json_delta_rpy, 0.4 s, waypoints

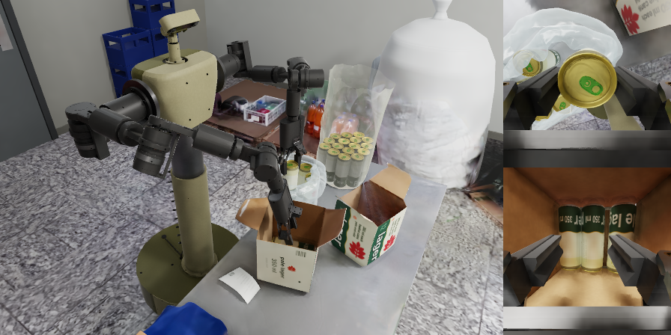R 582 -137 161, 19 20 -96, 30 -94 -14, 54. L 453 80 244, 4 -3 -100, -33 -94 1, 54. Camera 935 -886 982, -46 68 -56, 83 56 0

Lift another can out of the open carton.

{"right": {"position": {"x": 1.4, "y": 4.1, "z": -78.8}, "rotation": {"roll": 5.0, "pitch": 2.2, "yaw": 0.4}, "grip": 0.72}, "left": {"position": {"x": 10.7, "y": -13.2, "z": -57.7}, "rotation": {"roll": 1.4, "pitch": 1.8, "yaw": -0.2}, "grip": 0.53}}
